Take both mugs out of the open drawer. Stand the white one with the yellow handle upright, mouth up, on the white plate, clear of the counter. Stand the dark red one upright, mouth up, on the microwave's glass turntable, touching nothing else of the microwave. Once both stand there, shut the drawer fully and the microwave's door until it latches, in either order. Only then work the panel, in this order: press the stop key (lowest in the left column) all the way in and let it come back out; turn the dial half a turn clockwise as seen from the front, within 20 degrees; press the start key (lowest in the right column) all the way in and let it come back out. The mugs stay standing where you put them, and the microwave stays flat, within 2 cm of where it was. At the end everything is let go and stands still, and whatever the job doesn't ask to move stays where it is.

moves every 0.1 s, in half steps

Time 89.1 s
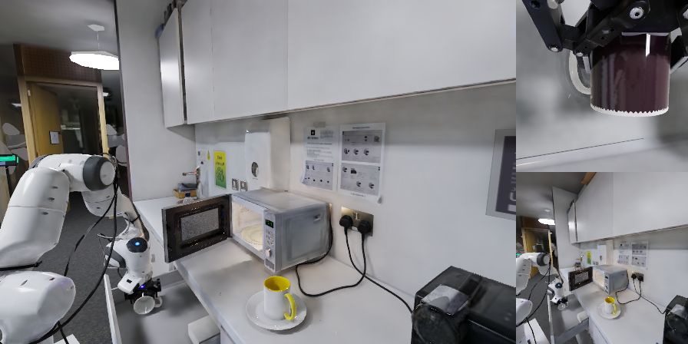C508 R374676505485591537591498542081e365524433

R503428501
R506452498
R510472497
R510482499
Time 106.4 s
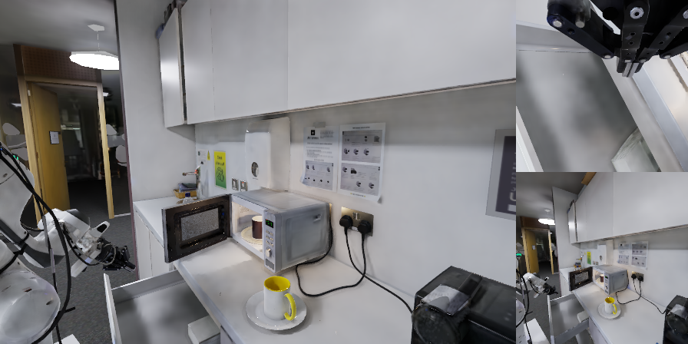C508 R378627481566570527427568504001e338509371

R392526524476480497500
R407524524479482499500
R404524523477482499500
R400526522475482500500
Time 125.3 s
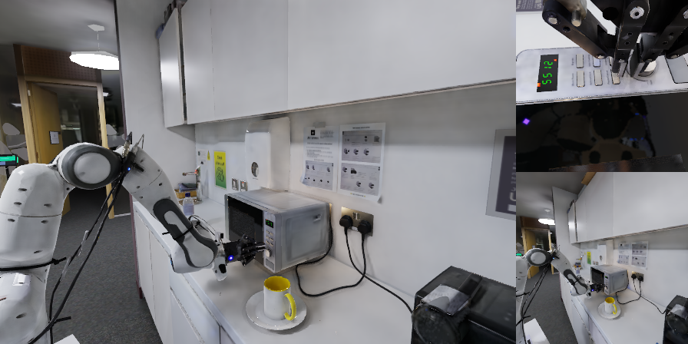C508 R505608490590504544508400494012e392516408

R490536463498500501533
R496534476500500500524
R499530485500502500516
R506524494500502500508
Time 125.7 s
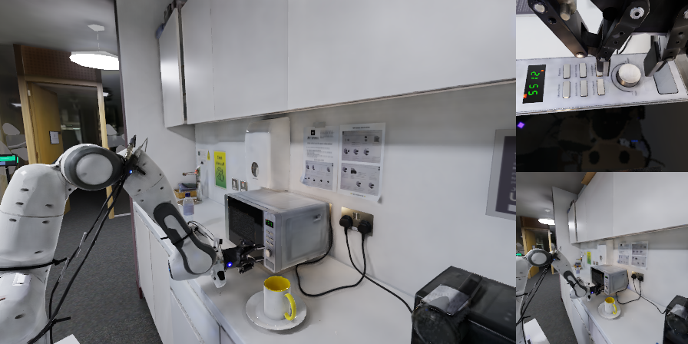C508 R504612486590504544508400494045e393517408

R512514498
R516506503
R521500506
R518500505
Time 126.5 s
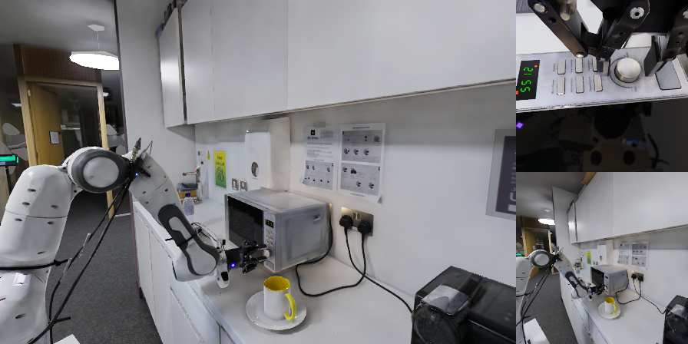C508 R507613488590503543507400493045e396519410

R513506500
R509506501
R507506502
R506506500
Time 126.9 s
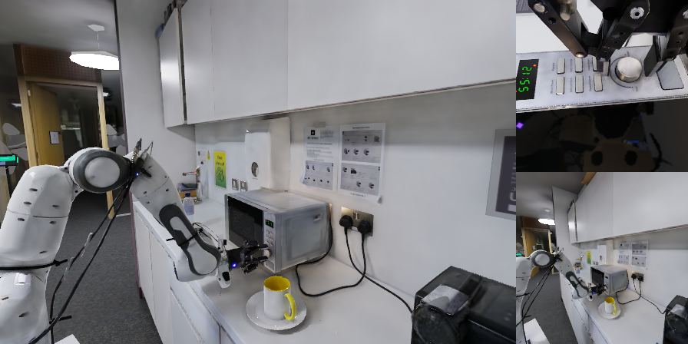C508 R508613488590503543506400493045e396519411

R504506499
R504506499
R504506499
R502504499
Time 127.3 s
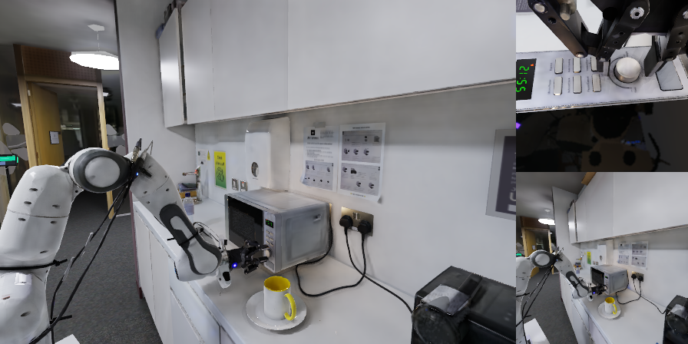C508 R509614488590504543507400494045e396519412

hold
hold
hold
hold
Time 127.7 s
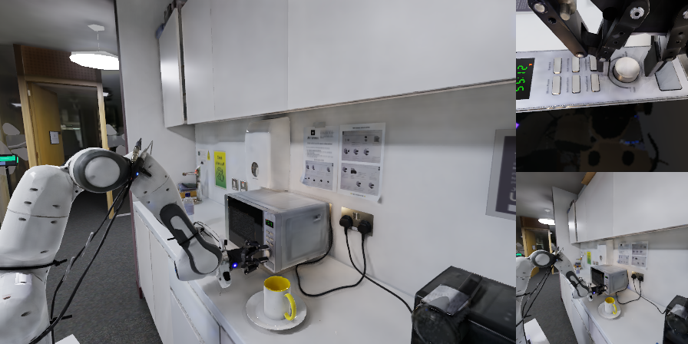C508 R509614488590505543508400494045e396519412

R500500500500500500460
R500500500500500500460
R500498500500500500460
R500498500500500500467
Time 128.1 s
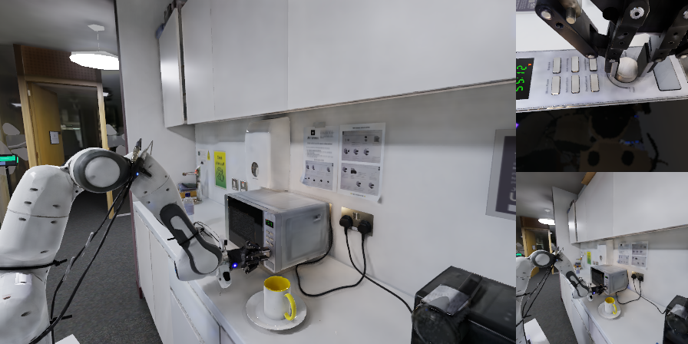C508 R509614488590505543508400494028e396519412

R500498500500500500473
R500498500500500500473
R500498500500500500473
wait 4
R502498499523500512490
R502498499545502521490
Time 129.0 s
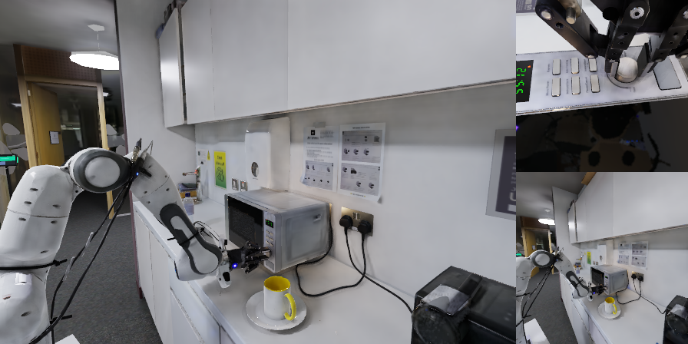C508 R509614488590505543511401489028e396519412

R502498499562502530490
R502500499572502535490
R502500499575502537490
R503500501577502538490
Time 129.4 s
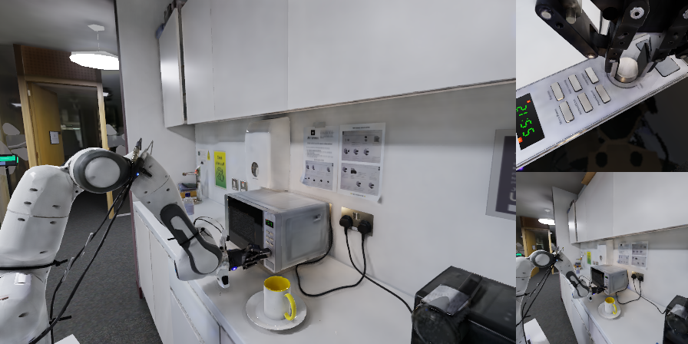C508 R509614488590505543525412460028e396519411

R503500501577502538490
R503500501579502537490
R503500501579502537490
R503500501579502535490e506502498
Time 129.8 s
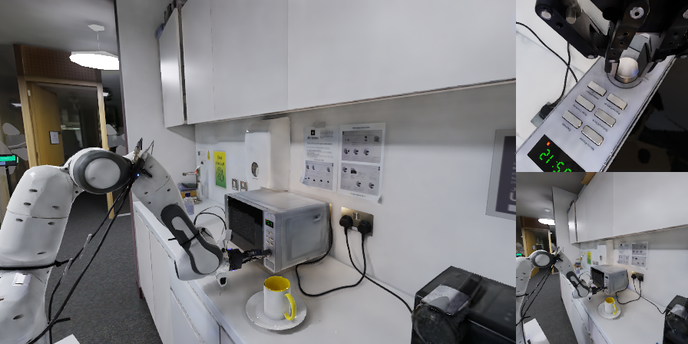C508 R509614488590506544540445427028e397519410

R503500501581502535490e504502501
R503500501581502535490
R503500501581502535490
R503500501582502532490
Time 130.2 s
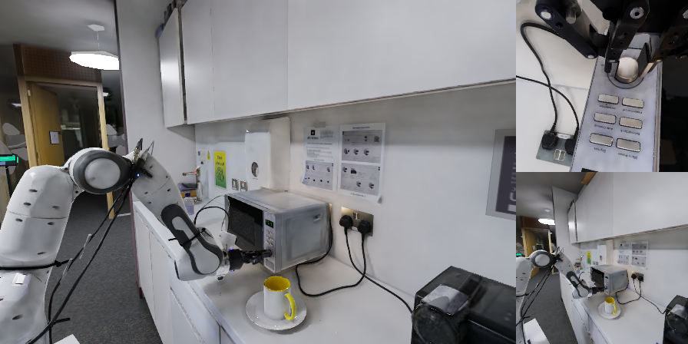C508 R509614488589506544545486412028e397519410

R503500501581502535490
R503500501581504535490
R503500501581504535490
R505500503581504535490
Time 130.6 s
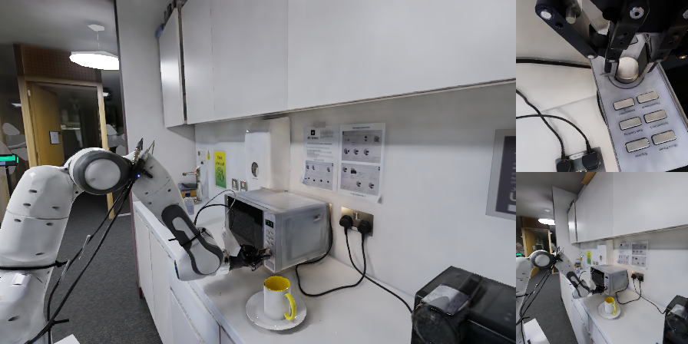C508 R509614488589506545541530414028e398519409

R505500503581504535490
R505500503581506535490e507504502
R505500503579506537490e505504503
R505500503579506537490
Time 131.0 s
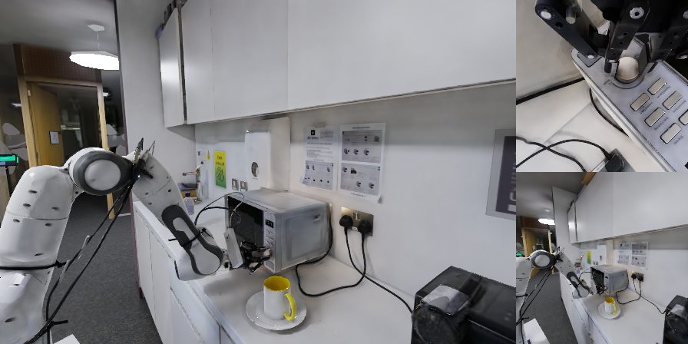C508 R509614488589506545529568433028e398519408

R505500503577508538490
R505500503578508540490
R505500503576510540490
R505500503577510542490
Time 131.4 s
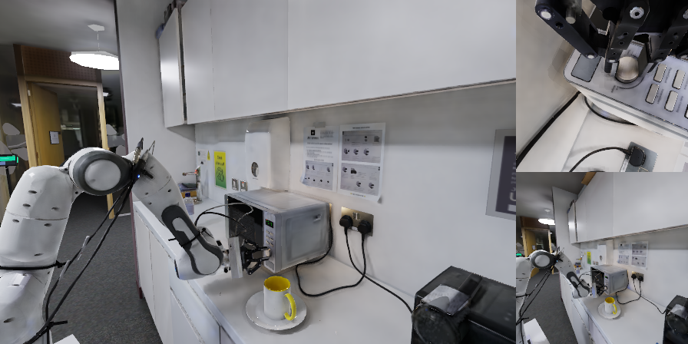C508 R509614488590507544510593464028e398519408

R505500503577510542490
R505500503577508544490
R505500503554506531490
R505500503531504519490
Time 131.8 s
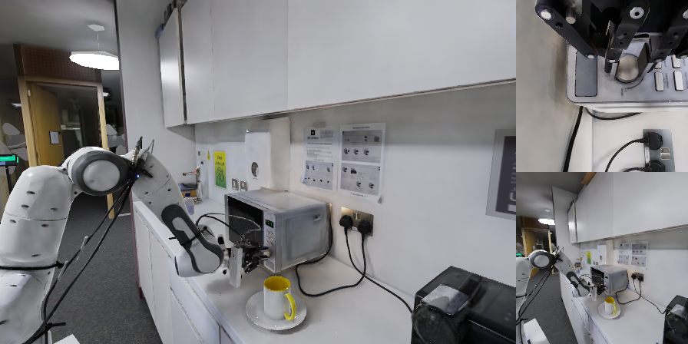C508 R509614488590509544491600497028e399518407

R505500503515504508490
R505500503508502504490
R505500503
R505500503
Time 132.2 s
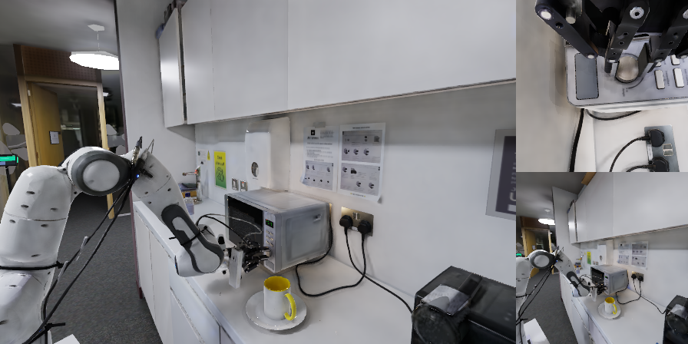C508 R509614488590510544489599501028e399518406

R505500503
R505500503
R505500503503502501514
R505500503501502502512
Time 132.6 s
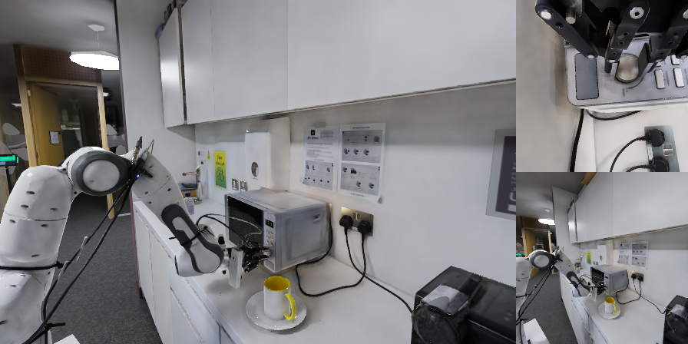C508 R509614488590510544489599501031e399518406

R505500503501502502512
R505502503501502502506
R502504499
R502504499
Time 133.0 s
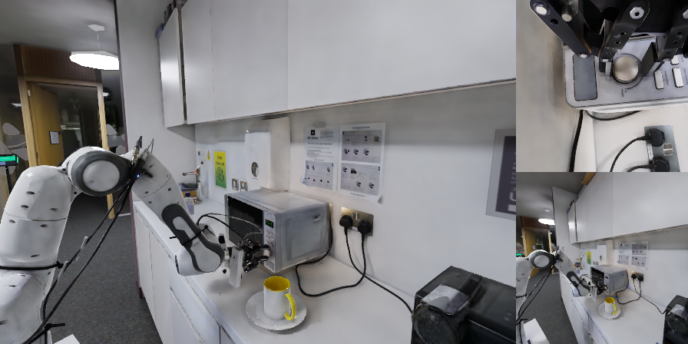C508 R509614489590510543488599502040e399518406

R502504499
R504504499
R504504499
R504504499
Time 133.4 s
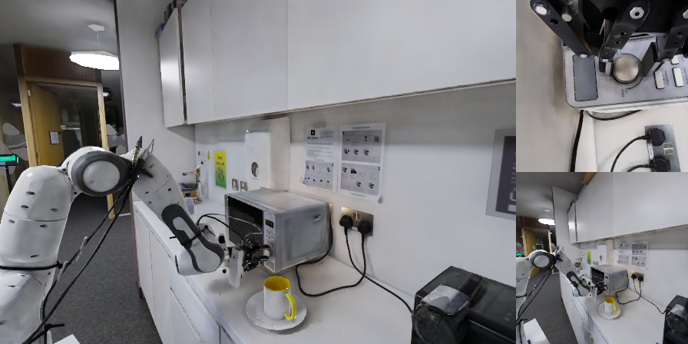C508 R509614489590510543488599503040e399518406

R504504499
R483504487
R464504474
R457500470
R452490469
R458464474
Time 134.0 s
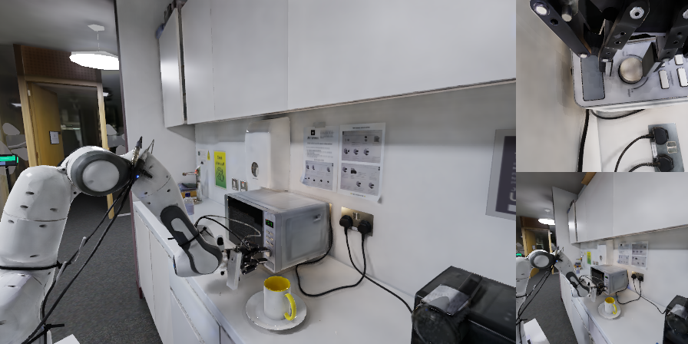C508 R507616487590512543486599502040e398518406

R462448474
R481432468503500497461
R497424459506500500461
R503440463506500500463
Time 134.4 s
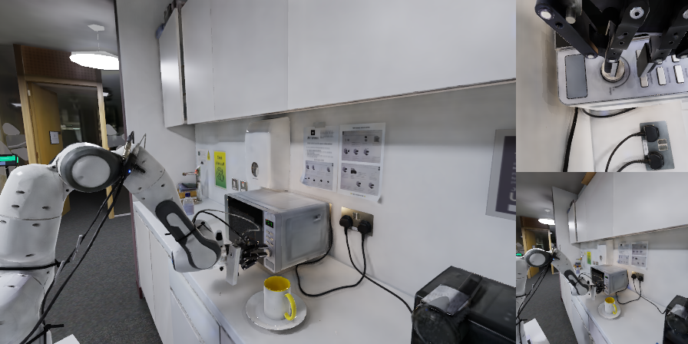C508 R508609485590511542487599503024e395516404

R501458477504500501473
R492474490504496499481
R492484501504496499490
R497488503
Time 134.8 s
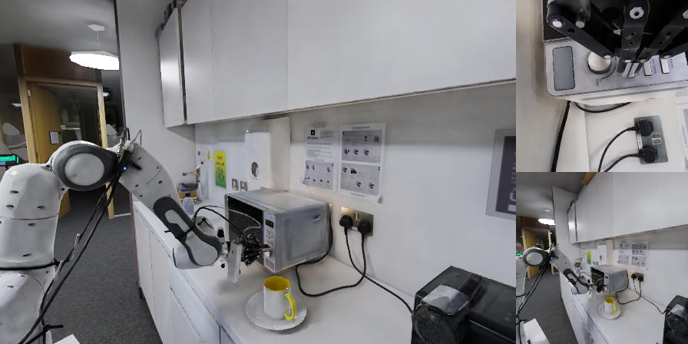C508 R509606483591510541487599504000e394515402

R497488505
R495490504
R494494502
R492496501
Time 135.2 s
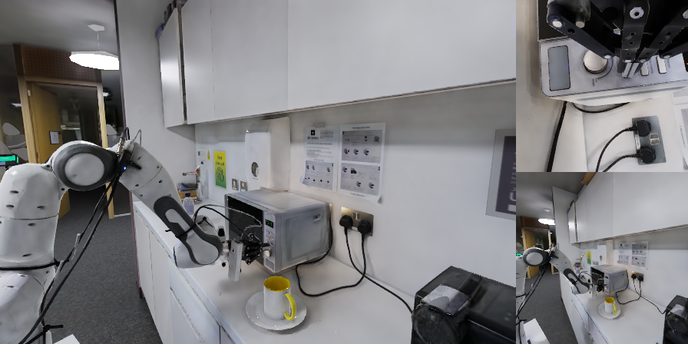C508 R510605484591510541487599504000e394515402

R492498501
R492498501
R492498501
R493498498
R493498498
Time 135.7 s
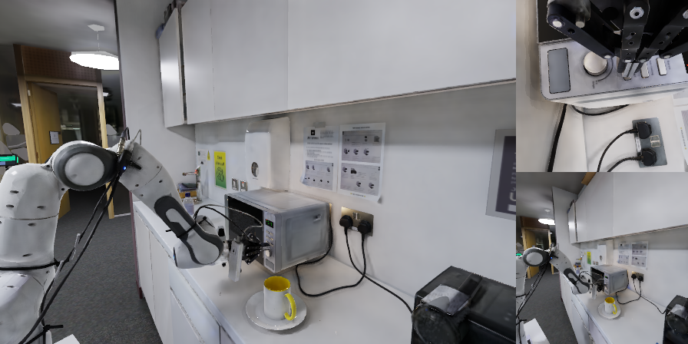C508 R510605484590510543487599505000e394515402

R494498496
R493498498
R493498498
R493496498
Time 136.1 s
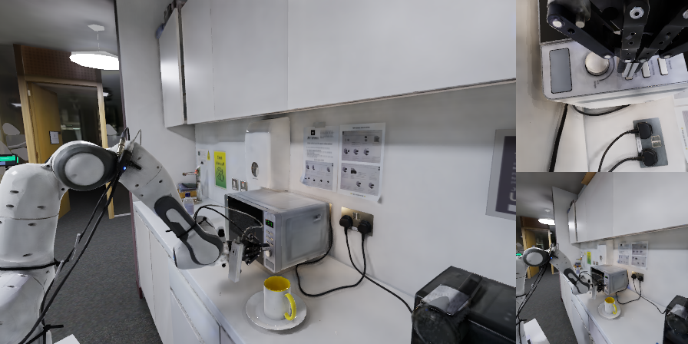C508 R509606484590510543487599505000e393515402

R495494497
R497492497
R499492496
R499494496
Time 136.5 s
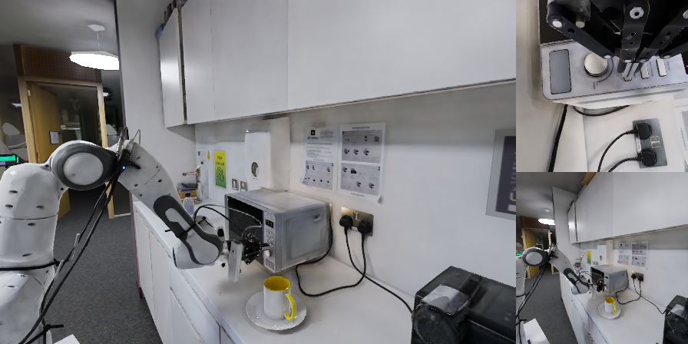C508 R509605484590510543487599505000e393514402

hold
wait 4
R508502504
R514502504
R514502504
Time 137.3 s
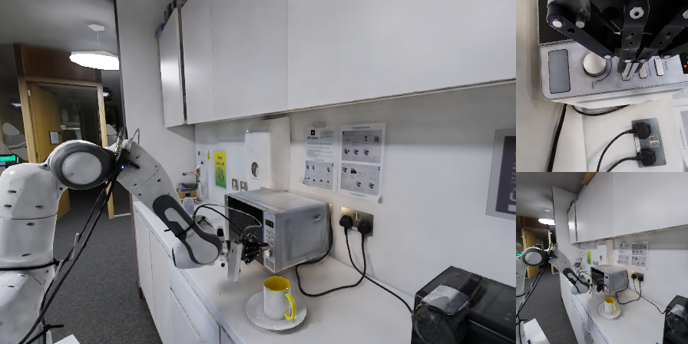C508 R509605483590510543487599505000e393514402

R517502507
R518502511
R519502513
R519504515
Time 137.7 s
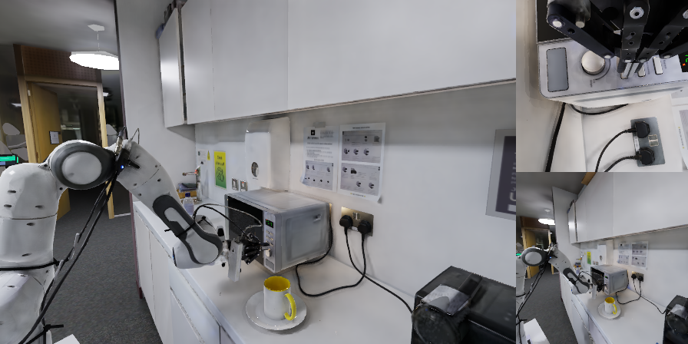C508 R509604483590509543487599505000e393514402

R519506515
R521508514
R522510516
R522510516
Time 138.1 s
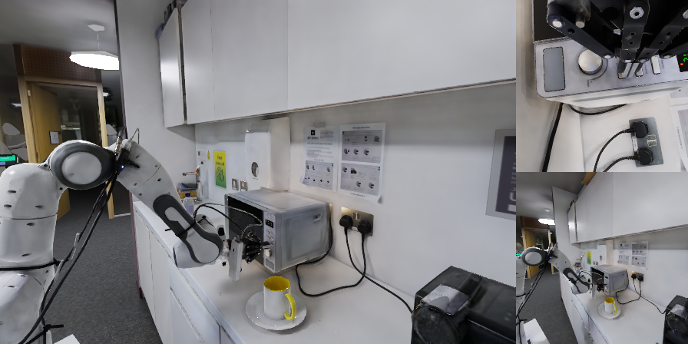C508 R510603483590509543488599506000e393514402

R525512517
R525514519
R525514517
R522516516
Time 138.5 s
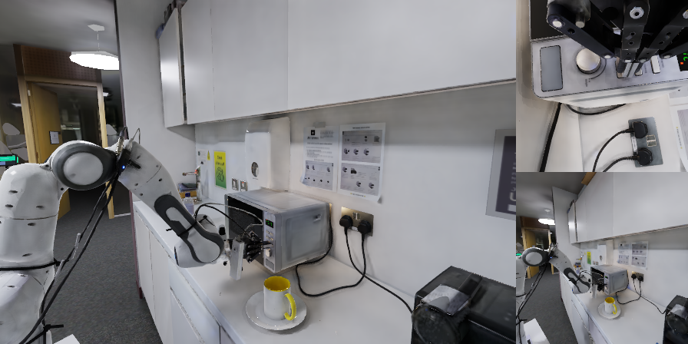C508 R511603484590508543488599506000e393514402

R519516515
R519516515
R518514515
R517514513
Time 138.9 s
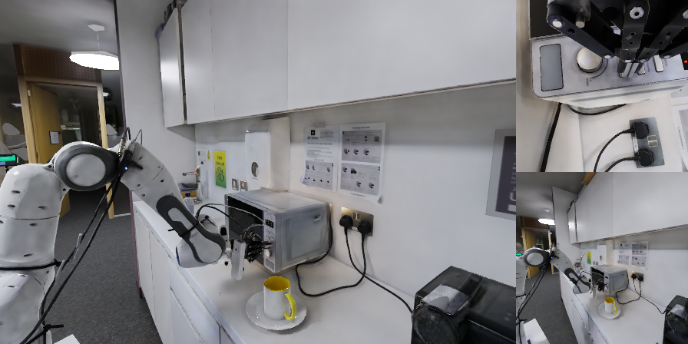C508 R512604485590508543488599506000e394515403

R511512509
R511510509
R511510509
R487510492
R461510477
R460510475
R442506462499500503540
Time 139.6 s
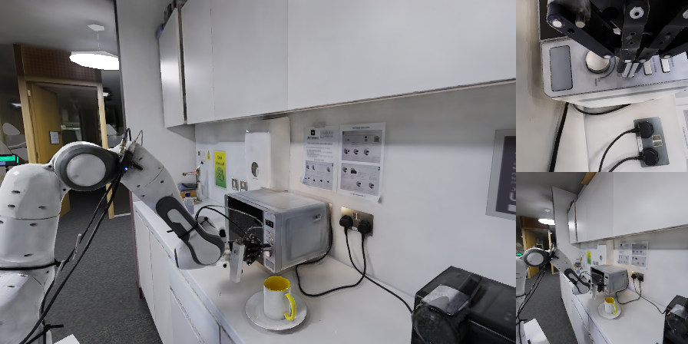C508 R510607484590511543486599505002e394515402

R433492456500500500540
R426482454501500497540
R437476462503500497540
R442474462503500495540
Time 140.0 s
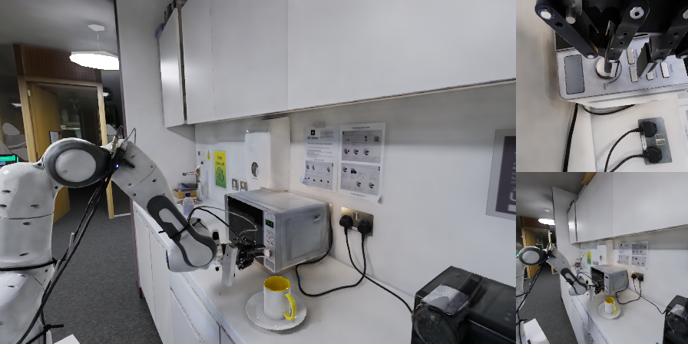C508 R504608480589513543484599503028e390513401

R447476465503502495540
R452478467503502495540
R455480471504502494540
R457480472504502494535
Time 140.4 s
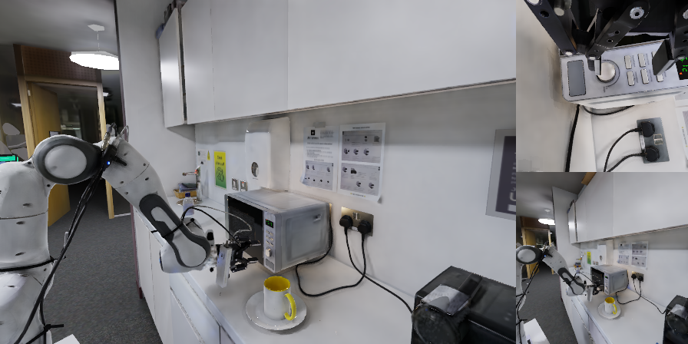C508 R500607477589513543484599503066e386511399

R460480473504502494526
R462480472504502494518
R462480474504502494509
R465480476504502494500
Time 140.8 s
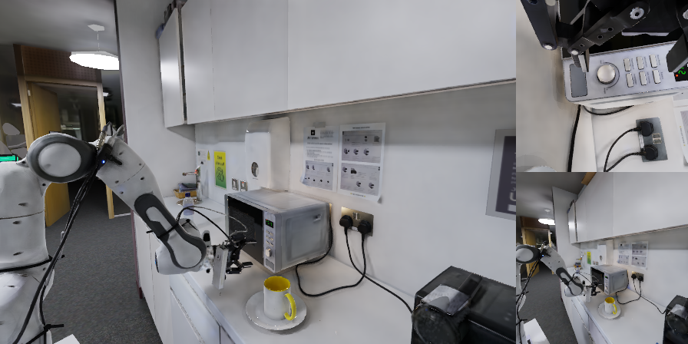C508 R497607476589513543484599503088e384510398

R470480480504502494500
R475480483504502494500
R479482486504502494500
R479482486503502495500
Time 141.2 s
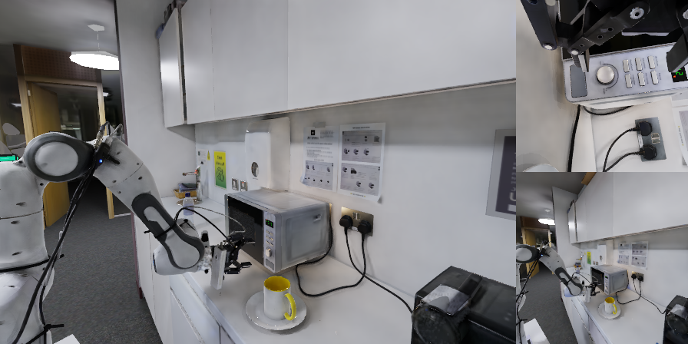C508 R496607475589512543485599503088e382510398

R481484487503502495500
R481484487
R486488490
R493492492
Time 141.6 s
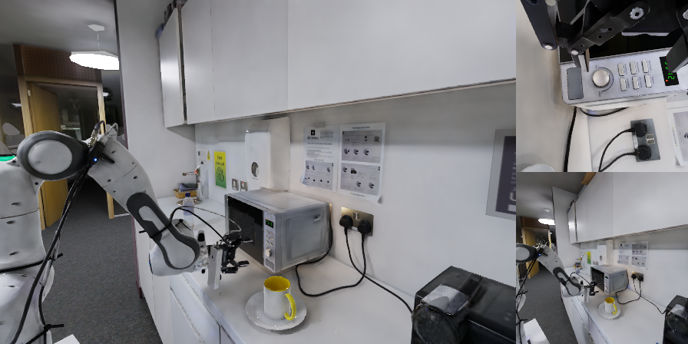C508 R494605474589510543487599504088e380509397

R500498494
R503502497
R506504500
R506504500
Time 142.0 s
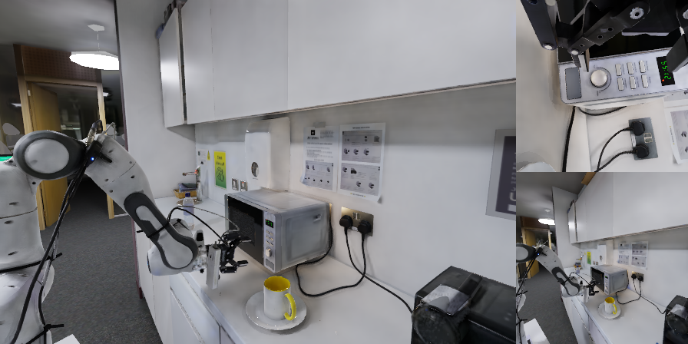C508 R493604473590510543487599505088e379508396

R507504502
R505504503
R505504503
R504504505
R504504505
R504504505
R505504503
R505504503
R505504503
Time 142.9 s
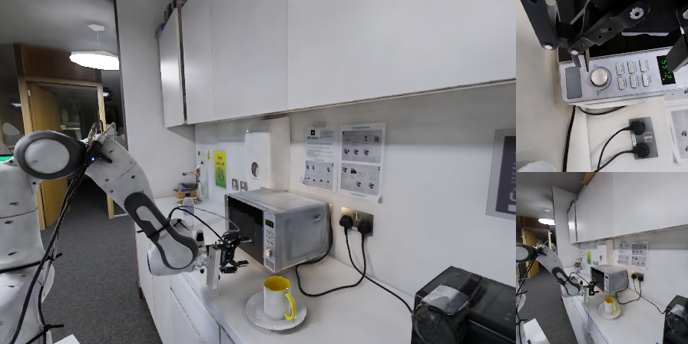C508 R493605473590510543487599505088e379509396

R505502503
hold
hold
hold
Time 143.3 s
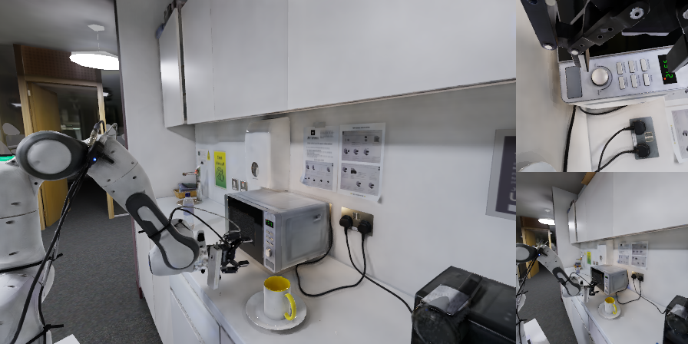C508 R494605473590510543487599505088e380509397

hold
hold
hold
hold
